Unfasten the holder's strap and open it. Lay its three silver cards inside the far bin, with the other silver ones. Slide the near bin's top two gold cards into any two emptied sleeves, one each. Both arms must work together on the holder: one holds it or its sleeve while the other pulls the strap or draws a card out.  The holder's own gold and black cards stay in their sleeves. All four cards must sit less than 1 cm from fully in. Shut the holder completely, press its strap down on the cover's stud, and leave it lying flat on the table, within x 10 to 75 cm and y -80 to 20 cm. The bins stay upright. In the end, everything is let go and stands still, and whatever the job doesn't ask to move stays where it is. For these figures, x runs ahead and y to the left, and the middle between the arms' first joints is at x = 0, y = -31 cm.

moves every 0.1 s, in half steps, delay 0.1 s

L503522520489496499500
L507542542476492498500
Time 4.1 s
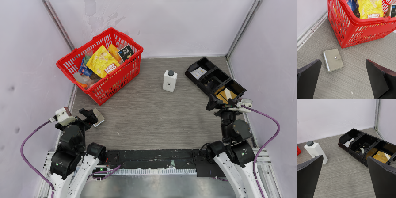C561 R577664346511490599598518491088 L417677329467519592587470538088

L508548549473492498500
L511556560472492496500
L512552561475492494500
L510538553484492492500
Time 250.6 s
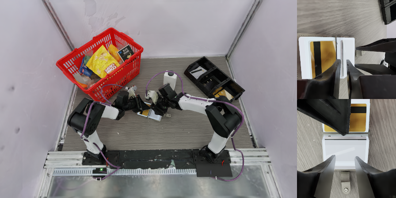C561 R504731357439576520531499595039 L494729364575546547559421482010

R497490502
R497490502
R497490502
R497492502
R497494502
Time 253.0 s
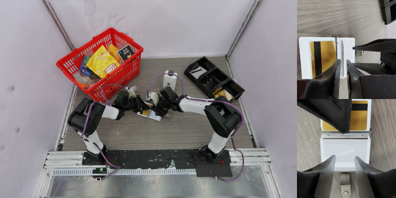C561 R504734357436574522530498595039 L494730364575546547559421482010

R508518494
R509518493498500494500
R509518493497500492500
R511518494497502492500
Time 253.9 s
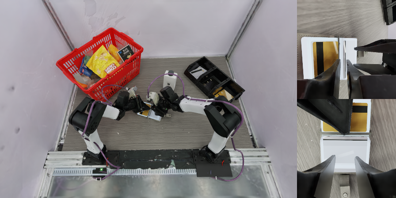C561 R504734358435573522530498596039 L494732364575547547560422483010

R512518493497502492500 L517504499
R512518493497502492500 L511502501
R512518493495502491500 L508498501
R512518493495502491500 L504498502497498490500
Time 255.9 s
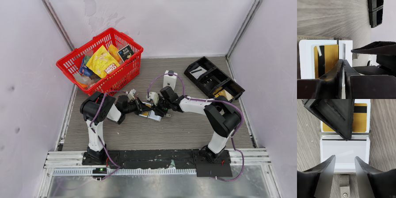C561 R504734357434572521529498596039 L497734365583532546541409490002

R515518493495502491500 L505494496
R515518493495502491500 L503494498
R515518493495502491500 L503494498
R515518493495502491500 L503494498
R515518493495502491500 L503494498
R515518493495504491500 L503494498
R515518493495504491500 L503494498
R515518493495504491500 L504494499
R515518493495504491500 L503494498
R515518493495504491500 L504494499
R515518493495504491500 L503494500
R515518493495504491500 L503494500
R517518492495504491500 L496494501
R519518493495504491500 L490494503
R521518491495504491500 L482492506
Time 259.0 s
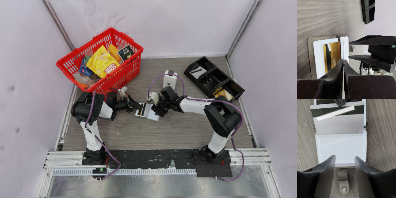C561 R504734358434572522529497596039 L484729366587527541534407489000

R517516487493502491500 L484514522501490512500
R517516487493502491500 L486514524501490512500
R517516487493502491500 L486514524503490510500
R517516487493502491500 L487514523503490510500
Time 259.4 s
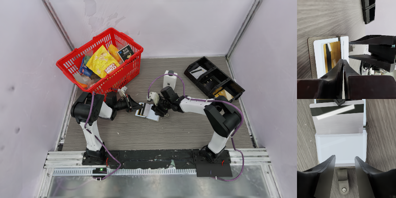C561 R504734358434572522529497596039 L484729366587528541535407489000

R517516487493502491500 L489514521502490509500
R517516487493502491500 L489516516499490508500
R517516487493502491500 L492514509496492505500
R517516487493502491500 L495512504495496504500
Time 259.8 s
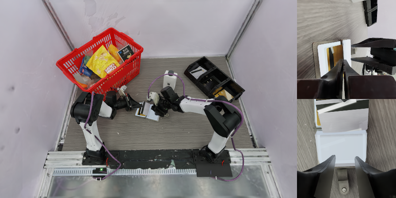C561 R504734358434572522529497596039 L483729368585529543538408488000

R517516487493502491500 L497508502
R517516487493502491500 L498506501
R517516487493502491500 L498504501
R517516487493502491500
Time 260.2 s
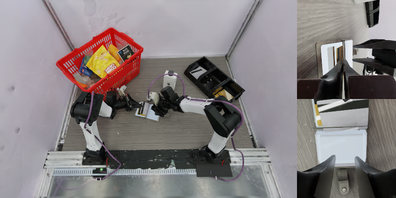C561 R504734358434572522529497596039 L482730369584531544539408489000

R517516487493502491500
R517516487493502491500 L493496501
R517516487493502491500 L487492503
R515496491493502491500 L487472503
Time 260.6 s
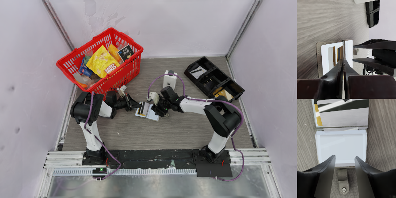C561 R504734358434572522529497596039 L482730369584531544539408490000

R515478493493502491500 L490454500
R515464496498500491500 L499442496497500487500
R510448500506496495500 L508438494494500476500
R493432508525486506500 L511444491489500463500
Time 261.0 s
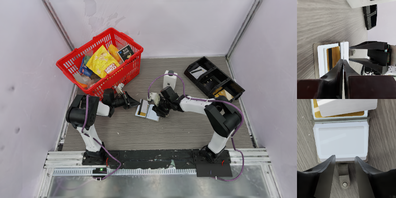C561 R508736356440578520530499595039 L479724371583530547539408490000

R476412518542478515500 L513444485485500454500
R470408520554472521500 L514440479484502447500
R467412520560470522500 L515444473480504445500
R462414522563468522500 L513456475485506458500
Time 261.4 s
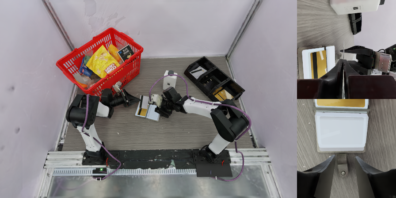C561 R512732355441577524524488596039 L480717372585517550522403495000

R454410525565466525500 L512466476492506471500
R450406526566464527500 L509478475497508482500
R448404528568464526500 L508492474496508488500
R446404524569464527500 L508504474492508493500
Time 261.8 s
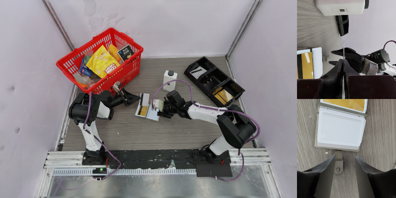C561 R513730356435569532509465593039 L481711373586506551509400497000

R443404524569464527500 L508510474492508496500
R443406521569464527500 L507510477493508498500
R442404522570464529500 L506506485496506498500
R440402521570462529500 L505502491
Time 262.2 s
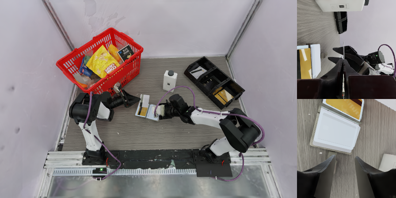C561 R512729356430562536498448585039 L481711370587506549507400500000

R441400518570462532500 L504500495
R438398515570460532495 L502500499
R437398513570458532495
R437400511570458532494
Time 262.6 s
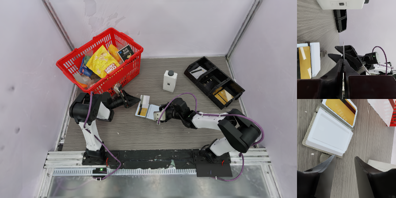C561 R511726358422549540488427567035 L481712369588506548507400500000

R438406508569458530500
R441410505568458529500
R444408506569458530500
R448404508569458530500
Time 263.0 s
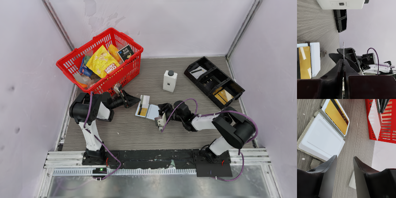C561 R507725358416540537481415549033 L481712369588506548507400500000

R450404504570458529500
R450404501570458529495
R452404497572458531495
R458410495556466527500
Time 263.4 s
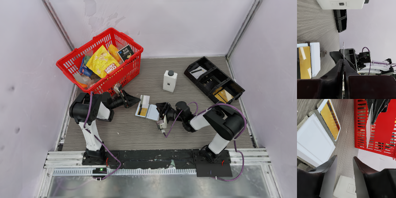C561 R504724361409528531479405523029 L481712369588506548507400500000

R467412493544474524500
R471414492533480523500
R474422492524484522500
R475430494520486520500
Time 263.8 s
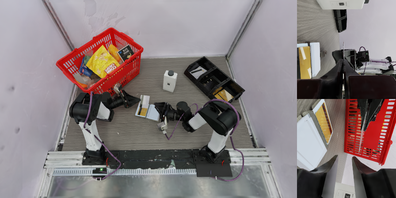C561 R502721361406522527480403511028 L481712369588506548507400500000

R478434494517488519500
R480440497516490518500
R484448499514492515500
R488460501510496510500
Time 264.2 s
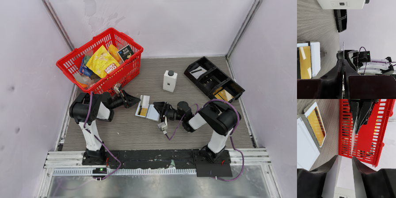C561 R501717360404517524485401506028 L481712369588506548507400501000

R491472505506498508500
R495484506
R498498504
R500508503
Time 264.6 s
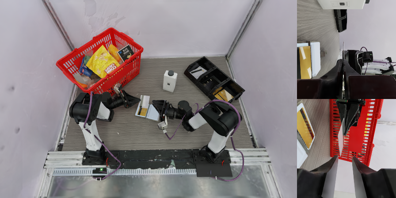C561 R499712360403510523489401500028 L481712369588506548507400501000

R501512502495502496500
R501512502495502496500
R501512502495502496500
R501512502495502496500
R501510502
R501510502
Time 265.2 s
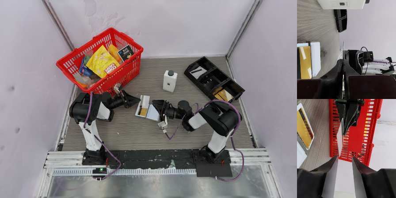C561 R499712360403511523489401501028 L481712369588506548507400501000

R501508502
hold
hold
hold
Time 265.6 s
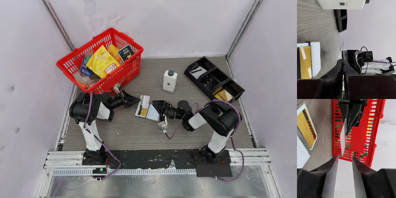C561 R499713360403512523488401503028 L481712369588506548507400501000

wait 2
R485502504
R475506507
R469510509
R475518504
R481518502
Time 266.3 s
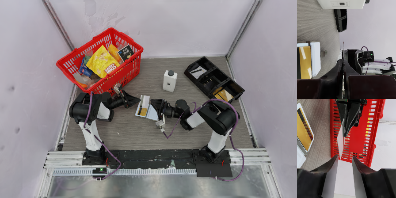C561 R496713362404512524488401502028 L481712369588506548507400501000

R482512503
R480510503
R478510502
R478508502
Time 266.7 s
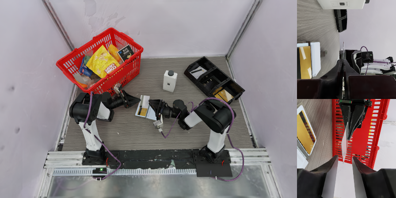C561 R494715362404513524487401504028 L481712369588506548507400501000

R480506503
R484504502
R490502500
R496500498
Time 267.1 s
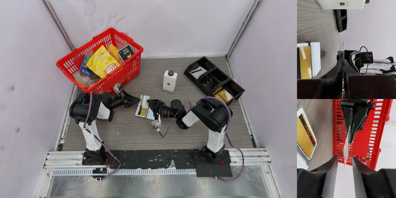C561 R491716363404514524487401504028 L481712369588506548507400501000

R496498498502500503471
R495498496502498503471
R495498496502498503483
R496500495
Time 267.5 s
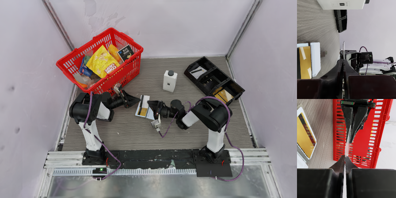C561 R491716363404513524487401504002 L481712370588506548507400501000

R496500495
R496500495
R498500497
R496500495
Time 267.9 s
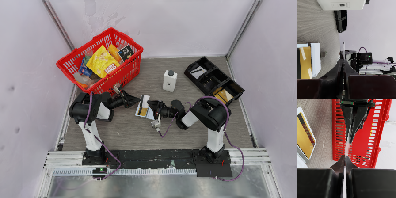C561 R491716364404512525488401503002 L481712370587506548507400501000

R496500495
R498500497
R498500497
R498500497
R498500497
R498500497
R498500497 L502500499502502499514
R498500497 L502500499502502499510
R499500496 L502500499502502499508
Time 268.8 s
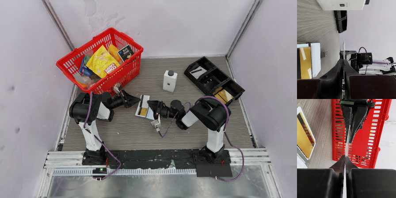C561 R491716363404512524489401502001 L481712370587506548507400501006

R504506502
R508508507
R508508507
R506510505
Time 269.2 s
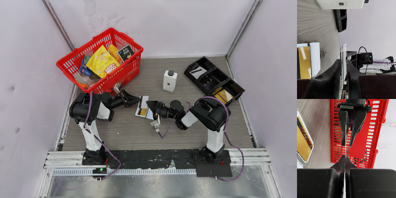C561 R490715362403511523490401501000 L481711369588506547507400500010

R504510502 L498502501500500500510
R506510501 L498502501497500500510
R504510502 L498504501497500500508
R505506504 L500506500
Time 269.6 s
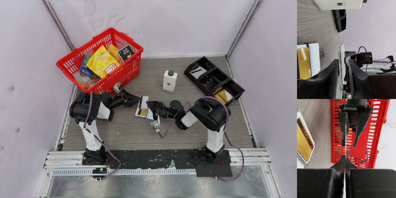C561 R490716362403511523489401502000 L481711370588505547506400498019

R505506504 L500506500
R504504502 L499506498
R526484498494512492500 L500504500
R547464492488520484500 L500504500
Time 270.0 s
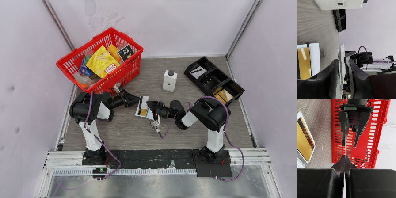C561 R490716362403512522489401502000 L481711370588505547506400498019

R557456489484524482500
R569446492481530479500
R577464498476532473500
R576498500471530469500
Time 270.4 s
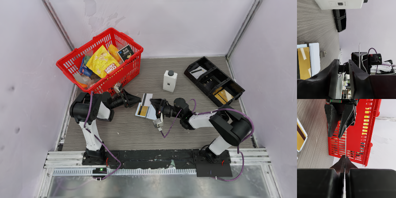C561 R497704360406517530485401507000 L481711370588505547506400499020

R583506509472530471500
R587506521475528474500
R592498527479526476500
R594484531484524479500
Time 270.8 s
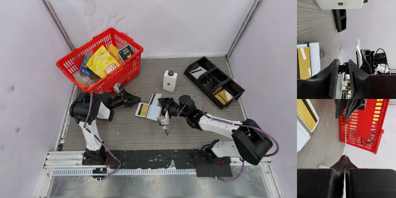C561 R512704362415535540474407525000 L481711370588505547506400499020

R590478529487520483500
R588480526488514481500
R563486512491506485500
R559484510492504486500
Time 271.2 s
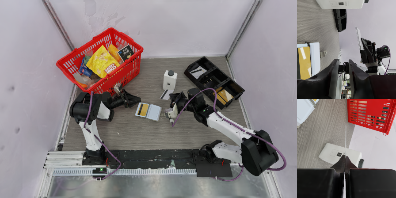C561 R527701368425545548471411536000 L481712370588506547506400500020

R560482509492504486500
R573474519492506486500
R559470518497504490500
R557470514497502490500
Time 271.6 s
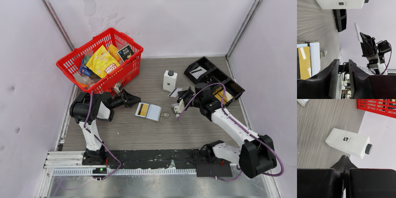C561 R537700371431552550468416544000 L481712370588506547506400500020

R555478513493502488500
R570476522492506486500
R552480518494502489500
R550488522492502486500
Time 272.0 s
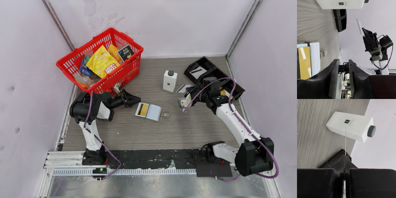C561 R549697375438558553468419550000 L481712370588506547506400500020

R549492528489502486500
R557488542489506486500
R560488555491508485500
R555494558489508483500
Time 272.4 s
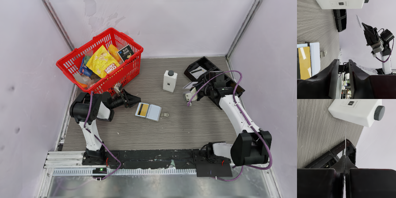C561 R559696381445565552467426558000 L481712370588506547506400500020

R551498562491508482500
R547502570491510482500
R543504575493510481500
R539504583493512481500
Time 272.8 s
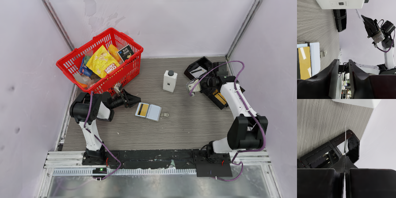C561 R566697392452572550466432565000 L481712370588506547506400500020

R529502561495508484500
R529502561495510484500
R531502562493512485500
R534500583492514483500
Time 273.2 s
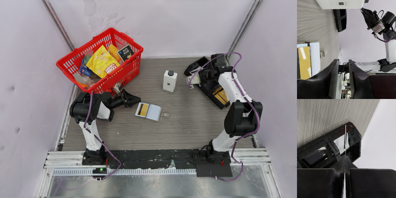C561 R570699403459577549465437570000 L481712370588506547506400500020

R530504568493512485500
R531510562491512485500
R532510561489514486500
R532504574491516485500
